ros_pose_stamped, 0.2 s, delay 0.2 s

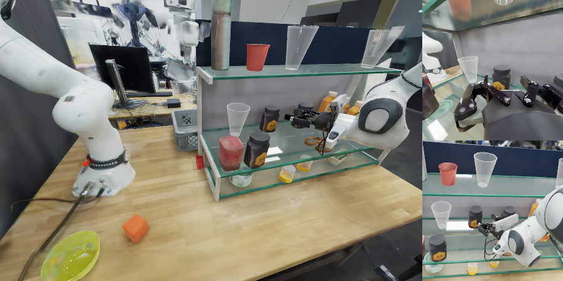R 719 57 252, 87 48 -8, 48 -88 -3, 89. Camera 180 577 537, 80 -25 -55, -28 -96 3
pose: {position: {x: 0.7194, y: 0.0574, z: 0.2518}, orientation: {x: -0.713, y: -0.173, z: -0.656, w: 0.179}}
gripper: {position: 0.0888}

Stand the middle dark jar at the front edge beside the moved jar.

pose: {position: {x: 0.7301, y: 0.0581, z: 0.2482}, orientation: {x: -0.703, y: -0.179, z: -0.667, w: 0.172}}
